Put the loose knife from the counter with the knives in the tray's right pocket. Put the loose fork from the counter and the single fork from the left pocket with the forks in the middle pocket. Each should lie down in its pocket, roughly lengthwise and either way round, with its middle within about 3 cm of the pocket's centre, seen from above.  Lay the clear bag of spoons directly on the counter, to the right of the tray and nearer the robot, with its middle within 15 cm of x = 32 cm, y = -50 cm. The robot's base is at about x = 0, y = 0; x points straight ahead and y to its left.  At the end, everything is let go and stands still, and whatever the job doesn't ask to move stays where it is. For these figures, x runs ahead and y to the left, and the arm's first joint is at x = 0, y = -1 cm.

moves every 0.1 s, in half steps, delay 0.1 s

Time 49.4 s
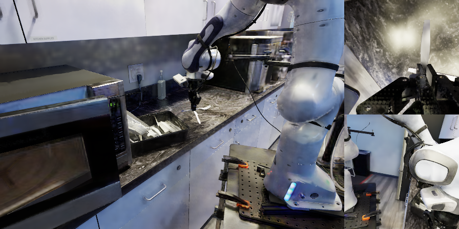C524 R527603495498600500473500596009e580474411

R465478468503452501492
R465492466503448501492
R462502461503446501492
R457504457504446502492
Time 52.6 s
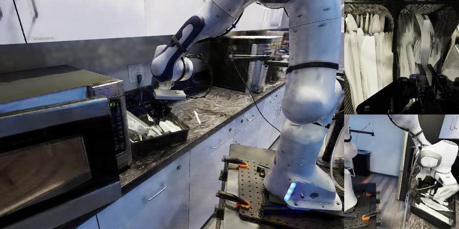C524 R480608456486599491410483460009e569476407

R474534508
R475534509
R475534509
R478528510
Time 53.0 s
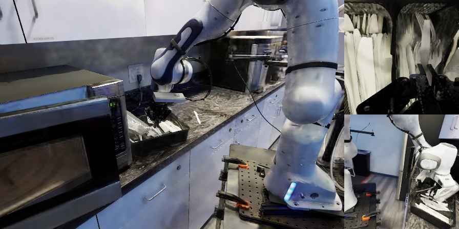C524 R479611455486599491410483460009e568477408

R478524510
R479518512
R479516512
R481514511
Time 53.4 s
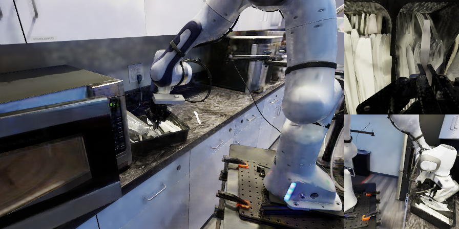C524 R479612455486599491410483460009e567478409

R481514511
R484514508
R490512507
R496508508
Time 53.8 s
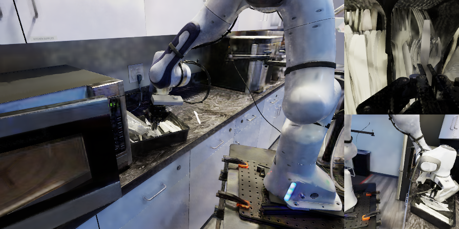C524 R477613456484598492410482459009e566478409

R499502506
R502498503
R503496501
R504498499
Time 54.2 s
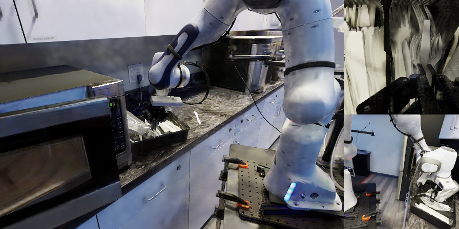C524 R476614457484598493410482459009e565479410

R503498498
R503498498
R503498498
R504498499
R504498499
R504498499
R504498499
R503498498
R503498498
R503498498
R503498498
R503498498
R503498498499500498516
R503498498499500498516
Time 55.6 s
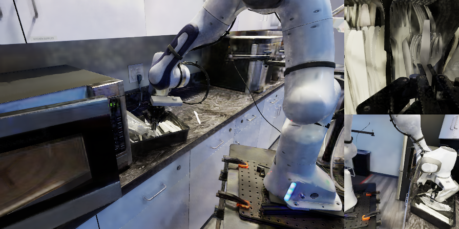C524 R476614457484598493410483459009e565479410

R503498498499500498515
R503498498499500498505
R503498498
R503500498
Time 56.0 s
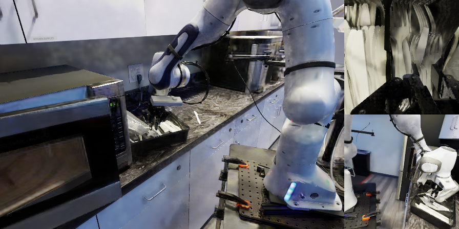C524 R476614457484598493411483459024e565479410

R503500498
hold
hold
hold
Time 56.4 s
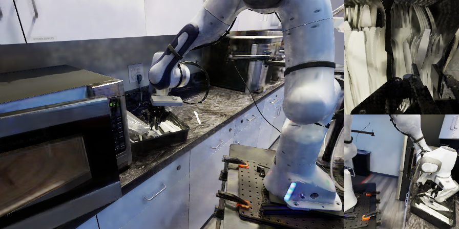C524 R477614457485599493410483459024e565479410

hold
R504472502
R508444504
R520416516
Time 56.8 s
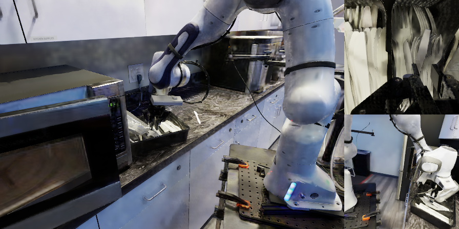C524 R477613457485599492410483459024e566478409

R531400525
R548420543500506500505
R561448556501510497505
R567476561501512497500
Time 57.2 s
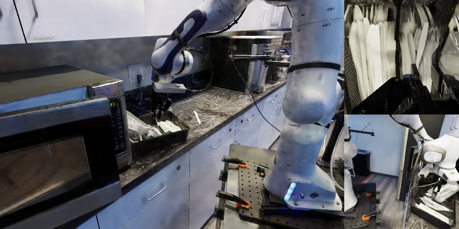C524 R482600461486599493409484461027e572474405

R569498564501512494500
R569508564501510494500
R566508564501510494500
R565506565501510494506
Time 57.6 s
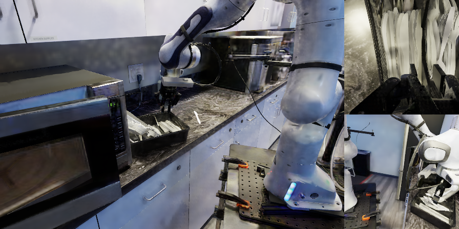C524 R493598471488599495406487468029e576473405

R566504567502510496506
R563504566501510497505
R564504568501510497500
R563502569501508494500
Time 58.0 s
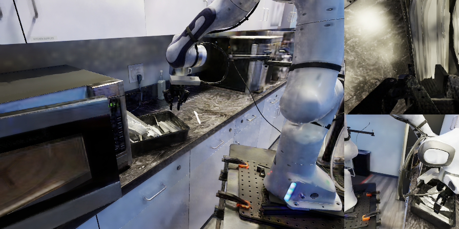C524 R503598481491600497404490475035e578473406

R561502570501508494500
R558504572501508494507
R555508576501508494507
R554512577501508494505
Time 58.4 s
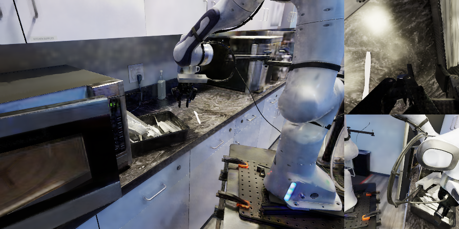C524 R515598490494600498402494482040e579473408

R550522579499510496500
R550534582499510496500
R545540578499508496500
R541550576499506496500
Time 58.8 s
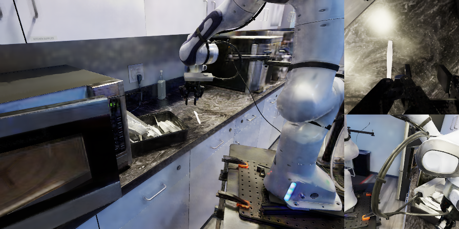C524 R525599499497600499401497489042e580474411

R535554570501504497500
R526554564501502497500
R512544554
R504542550
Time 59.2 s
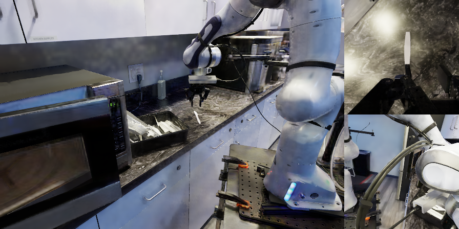C524 R533605506499600498400499495042e579477416

R501538545506496501500
R500538543506496501500
R500538543506496501500
R499536542506496501500
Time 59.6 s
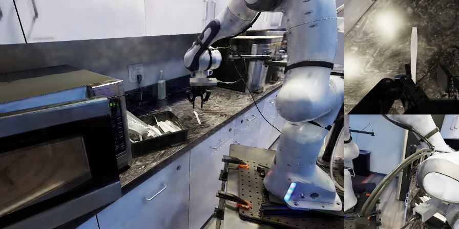C524 R535608508501600497400501496042e578478419

R499534542506496501500
R498532540504496502500
R498532540504496502500
R497530538505496504500
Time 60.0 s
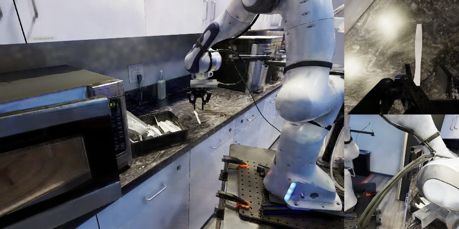C524 R537611510502600497400501497042e577480421

R494526535505494504500
R491522533505494504500
R488520529505494504500
R487518528505494504500
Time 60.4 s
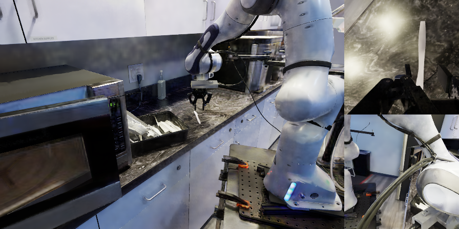C524 R538612511502600497400502497042e577480422

R487518528505494504500
R487518528505494504500
R489518524504496502500
R491514516
R493508507
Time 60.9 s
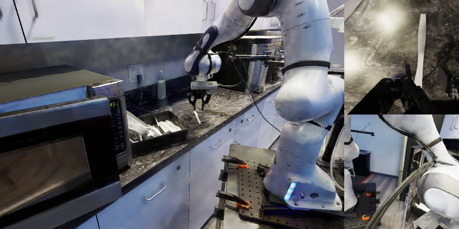C524 R537614514501600500400501495042e576482424

R494500502
R496496498
R497494495
R498494494
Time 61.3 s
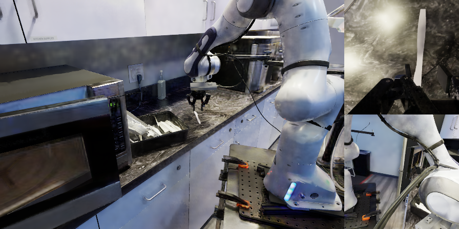C524 R537615515501600500400501495042e575483425

R498496494
R501496494
R501496494
R501496494
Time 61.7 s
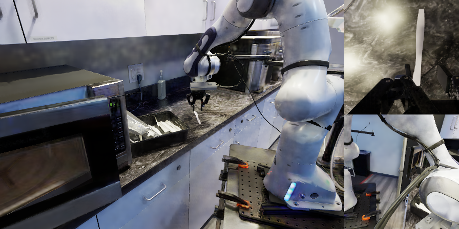C524 R536615515501600500400501495042e575483425

R501496494
R501496494
R501496494
R503498493
R503500493
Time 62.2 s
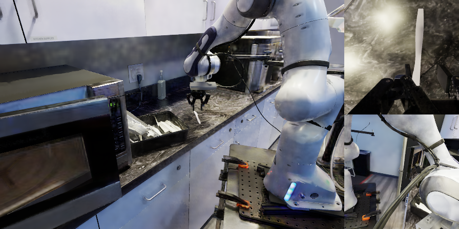C524 R536614515500600500400500495042e575483425

R503500493
R503500493
R502500496
hold
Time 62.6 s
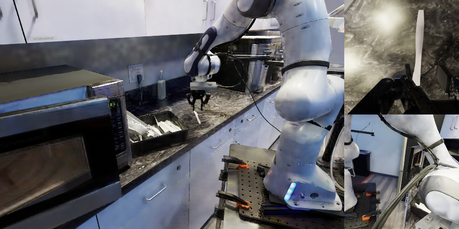C524 R536614515500600500400500495042e575482425

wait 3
R499506503
R499510506
R498514508
R498518511
R497524514
R498526516
R497530517
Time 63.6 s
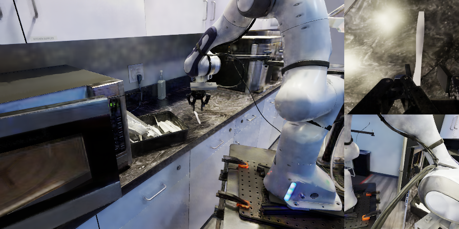C524 R536615514500600499400500495042e575482425

R496532519
R494532521
R492532524
R491532526
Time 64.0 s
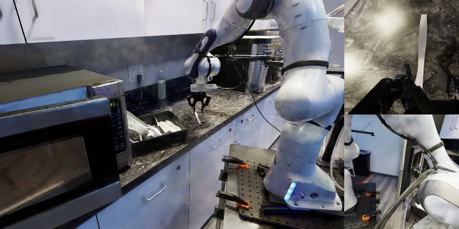C524 R537617514501600498400501495042e575483426

R491532526
R491532526
R491534526
R491532526
